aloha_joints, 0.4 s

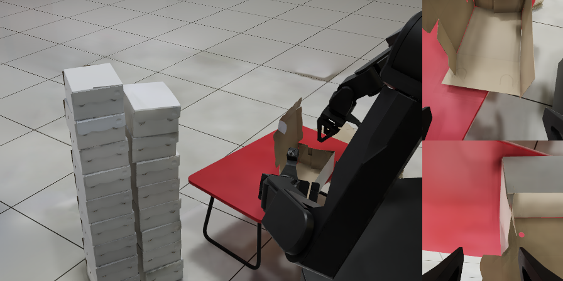R joints -54 41 97 -105 94 54 -32, 399 -190 109, 35 7 -94, -20 98 0, 49. L joints 13 -31 -46 85 23 -32 -18, 339 61 65, 28 -76 -59, -94 -35 1, 99. Camera -272 1057 871, 58 -65 -49, -75 -66 -1
[0.230, -0.548, -0.796, 1.489, 0.402, -0.555, -0.312, 0.99, -0.947, 0.724, 1.694, -1.829, 1.649, 0.947, -0.561, 0.49]

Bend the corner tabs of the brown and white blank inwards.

[0.230, -0.548, -0.796, 1.489, 0.402, -0.555, -0.312, 1.00, -0.952, 0.717, 1.695, -1.843, 1.652, 0.935, -0.558, 0.50]
